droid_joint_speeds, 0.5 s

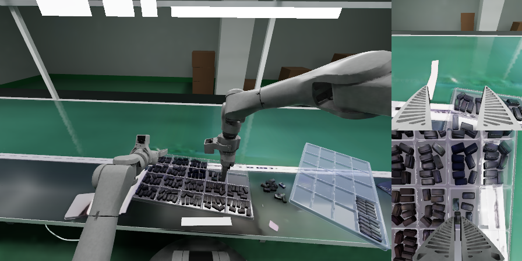R joints 27 -20 -121 -79 55 -53 42, 395 -102 25, 0 0 -100, 99 -16 0, 12. L joints 73 1 0 -121 0 58 1, 510 241 87, 87 2 -49, 1 -100 -2, 119. Base. Camera -120 24 600, 85 1 -53, 2 -100 1

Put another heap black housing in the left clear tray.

[0.06, -0.03, 0.00, -0.06, 0.00, -0.01, 0.03, 0.77, 0.00, 0.00, 0.00, 0.00, 0.00, 0.00, 0.00, 0.01, 0.000, 0.000, 0.000]
